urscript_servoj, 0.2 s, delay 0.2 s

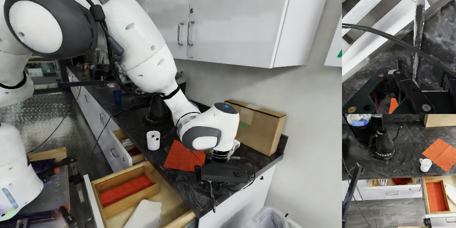R joints -45 47 21 -103 -12 149 -74, 597 -259 19, 9 12 -99, -80 61 0, 47. Camera 194 -592 511, 50 78 -37, 85 -53 2
servoj([-0.7936, 0.8266, 0.3672, -1.7906, -0.2089, 2.5996, -1.2842])
rq_move(118)

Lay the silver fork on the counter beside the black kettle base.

servoj([-0.7846, 0.8417, 0.3623, -1.7678, -0.2243, 2.5894, -1.2601])
rq_move(255)
